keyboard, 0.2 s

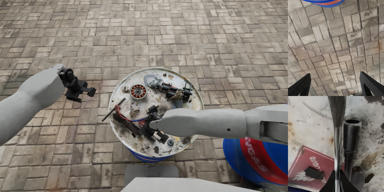R 14 806 188, -15 99 3, -63 -7 -78, 6. L -353 711 360, 0 100 0, -24 0 -97, 69. Base. Head 0 64. Camera 837, -1 89 45, 100 1 0

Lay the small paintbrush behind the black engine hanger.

R> r1 w1 x6
